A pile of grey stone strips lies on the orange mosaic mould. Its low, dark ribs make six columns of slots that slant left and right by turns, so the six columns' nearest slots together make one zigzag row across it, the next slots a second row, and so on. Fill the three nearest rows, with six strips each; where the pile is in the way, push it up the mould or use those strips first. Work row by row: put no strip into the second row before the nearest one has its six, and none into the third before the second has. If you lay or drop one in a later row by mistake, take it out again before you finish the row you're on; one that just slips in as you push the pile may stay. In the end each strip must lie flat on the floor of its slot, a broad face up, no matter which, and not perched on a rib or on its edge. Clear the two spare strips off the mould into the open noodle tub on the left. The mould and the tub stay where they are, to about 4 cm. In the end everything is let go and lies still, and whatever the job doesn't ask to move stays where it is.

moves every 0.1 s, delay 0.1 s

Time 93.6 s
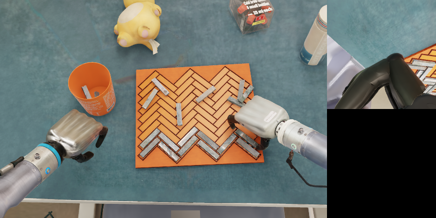C563 R537707334470590469427499569070e600606290 L447691321528594481555500583016e383598275

R499491503
R498483505501500499500
R488480522503501498460
R480482536504502497460
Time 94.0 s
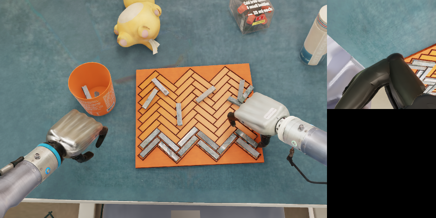C563 R537704334472591470427500568070e600604290 L447691321528594481555500583016e383598275

R472486547505501497471
R469493550504501496489
R470497547505501496500
R471498541504501497500
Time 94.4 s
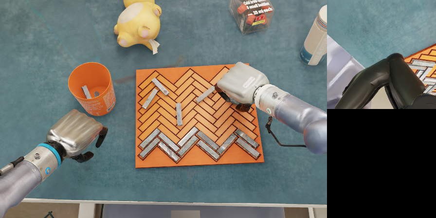C563 R528699356479595478429500570020e588601301 L447691321528594481555500583016e383598275

R477502531503500497500
R480502526503500498500
R487505516
R490504510
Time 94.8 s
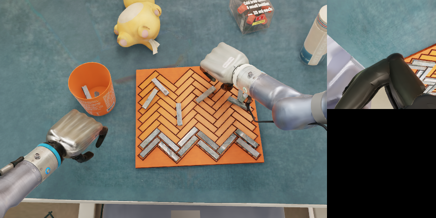C563 R521699369483597482429500571020e577603306 L447691321528594481555500583016e383598275

R495503503
R496501500
R497500499
R498500500
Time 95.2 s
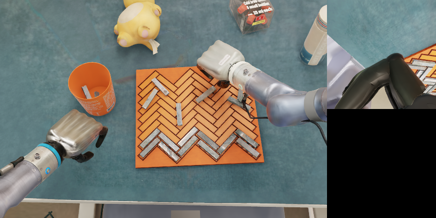C563 R520700371483597482429500571020e575605307 L447691321528594481555500583016e383598275

R498500500
R498500500
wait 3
R495502495
R491504490
R489509487
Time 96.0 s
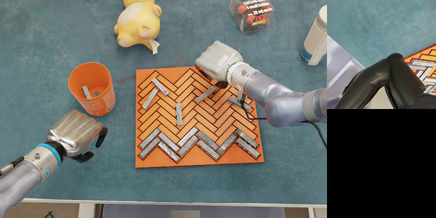C563 R518701370483597483429500571020e574605307 L447691321528594481555500583016e383598275

R491512489
R494513492
R496512495
R499511498
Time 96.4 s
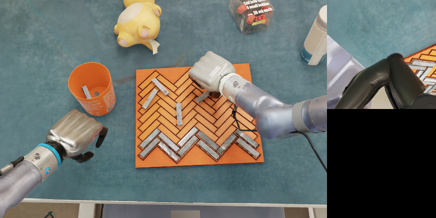C563 R514705366482597482429500570020e572608307 L447691321528594481555500583016e383598275

R500510498
R501508499
R501507498
R502504499
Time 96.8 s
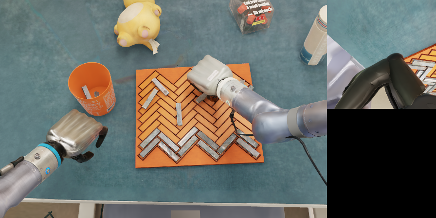C563 R513708366482597483429500570020e570612306 L447691321528594481555500583016e383598275

R502503499
R502502500
R502501499
R502501499
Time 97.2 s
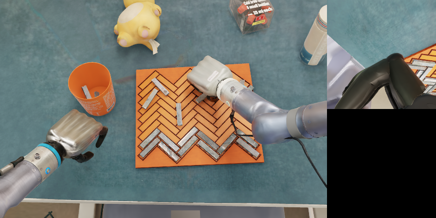C563 R513709366482597482429500570020e570612305 L447691321528594481555500583016e383598275

R502501499500501500482
R503500501500501500482
R501500500500500500493
R500500500500500500493
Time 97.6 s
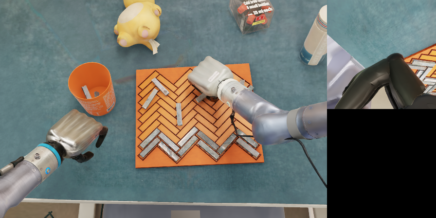C563 R514709365482597482429500571011e570612305 L447691321528594481555500583016e383598275

R501500500500500500493
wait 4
R500492499
R501483498
R507479486500499501493
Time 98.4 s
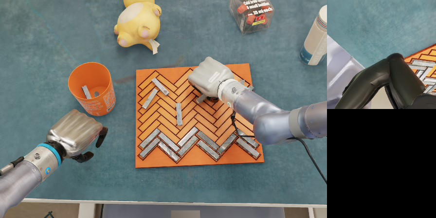C563 R514708365482597482429500570011e571612306 L447691321528594481555500583016e383598275

R514479473501497500493
R519489465500496499493
R519495466501496500493
R517502469501496500493
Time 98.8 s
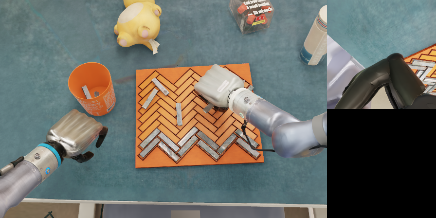C563 R517701354483597481426500567011e579604305 L447691321528594481555500583017e383598275

R515505471500497500493
R512507476501498500493
R510509480501498500494
R506511485
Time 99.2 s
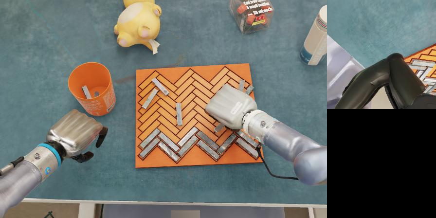C563 R524703341484597481423500563011e586606301 L447691321528594481555500583017e383598275

R503512489500498500494
R501510495
R500508498
R499505499
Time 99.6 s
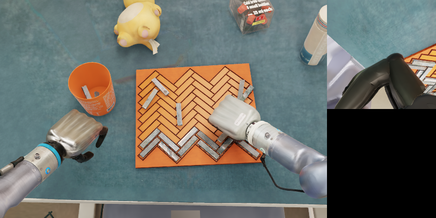C563 R525708337485597481421500562011e588610299 L447691321528594481555500583017e383598275

R500502499
hold
hold
R498500499
R497500498
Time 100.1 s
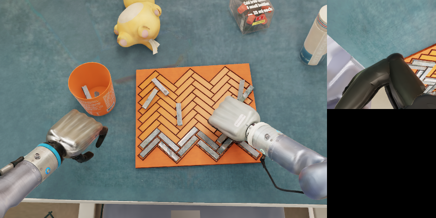C563 R525708337485597481421500562011e587611298 L447691321528594481555500583017e383598275

R498500498
R498499500
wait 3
R499499500500499500519
R499499500500499500519
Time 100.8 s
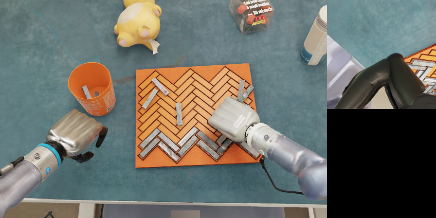C563 R525708336485597480421500562011e587611298 L447691321528594481555500583017e383598275

R500500500500499500511
R501501500500500500505
hold
hold
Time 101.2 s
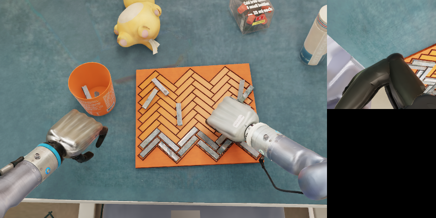C563 R524708336485597480421500561019e587611298 L447691321528594481555500583017e383598275

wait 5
R501492500
R501484501500502501500
R503479507499509504500
R505478512498516507500
R510482515497522510540
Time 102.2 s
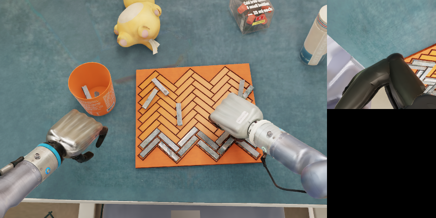C563 R526703337480596480426499568019e589608298 L447691321528594481555500583017e383598275

R511486516496525512540
R512489516496526512534
R509491514496526512520
R509493514496526512510
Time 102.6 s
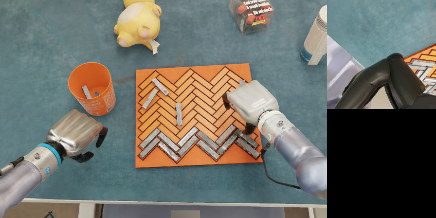C563 R532698343459590486455494589067e592610295 L447691321528594481555500583017e383598275

R510494514496526512500
R510495514496526512500
R510495514496526512500
R510496514496526512500
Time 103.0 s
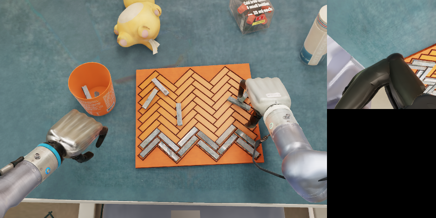C563 R536697347443582498488494599070e592615293 L447691321528594481555500583017e383598275

R511497514496526511500
R511498514496526511500
R510498514496526512500
R510500514496525512500
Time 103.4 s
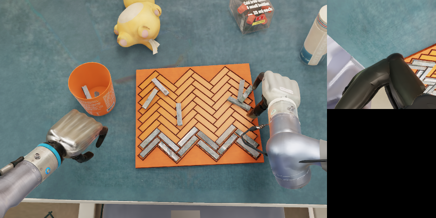C563 R542696353433571520530502595070e588621291 L447691321528594481555500583017e383598275

R509501513496524511500
R506501510497518508500
R502501507498512506500
R500500504499506503500
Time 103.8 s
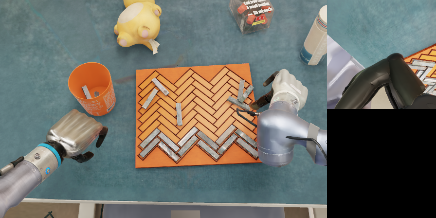C563 R546698357432563537556513582070e584624291 L447691321528594481555500583017e383598275

R498498502
R497497502
R498497502
R498498502
